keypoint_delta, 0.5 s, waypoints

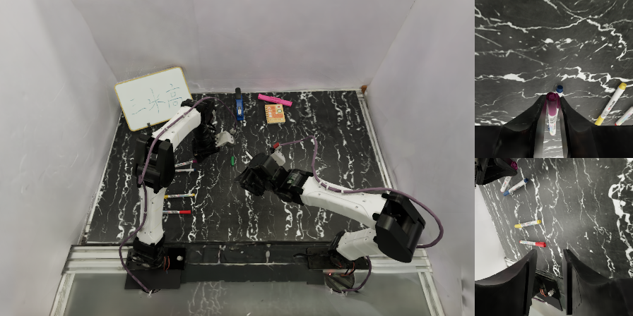R -12 814 394, -46 68 57, 68 68 -27, 30. L -169 899 534, 12 98 -14, 17 -16 -97, 13. Camera 954, -3 86 51, 100 3 0

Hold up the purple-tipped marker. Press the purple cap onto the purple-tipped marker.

R501507499499502498507507495 L479535510463509542474499518
